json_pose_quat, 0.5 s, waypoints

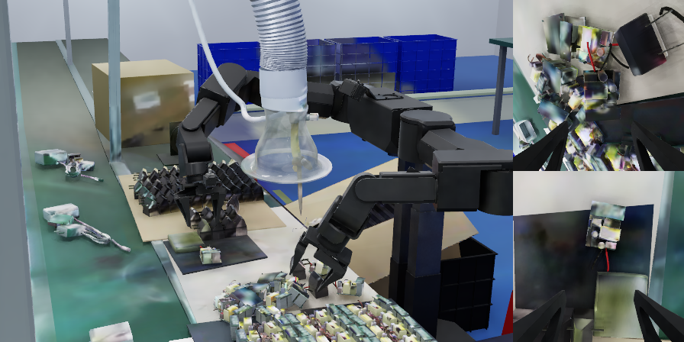R 508 55 75, -1 36 -93, 100 7 2, 68. L 378 421 66, 42 -25 -87, -76 42 -49, 63. Camera 902 1748 728, -29 -91 -29, -95 30 0
{"right": {"position": [0.508, 0.055, 0.075], "rotation": [0.128, -0.667, -0.722, -0.133], "gripper": 0.068}, "left": {"position": [0.378, 0.421, 0.066], "rotation": [0.124, -0.489, 0.835, -0.220], "gripper": 0.063}}

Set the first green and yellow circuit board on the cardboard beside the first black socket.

{"right": {"position": [0.512, 0.143, 0.058], "rotation": [0.137, -0.721, -0.664, -0.145], "gripper": 0.070}, "left": {"rotation": [0.124, -0.490, 0.834, -0.220], "gripper": 0.065}}
